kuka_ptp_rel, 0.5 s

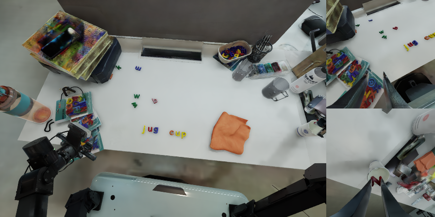R joints -38 130 134 -79 0 -84, 380 -609 133, 17 -16 -97, 69 -68 24, 20. L joints 28 49 36 -37 33 44, 250 316 131, 70 -27 -66, -44 -89 -11, 32. Camera 157 11 739, 36 4 -93, 8 -100 -1

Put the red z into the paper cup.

R: PTP_REL {A1 -2.89, A2 5.85, A3 10.08, A4 -4.71, A5 -0.07, A6 -4.22}
R: GRIP(0.0)
L: GRIP(31.2)
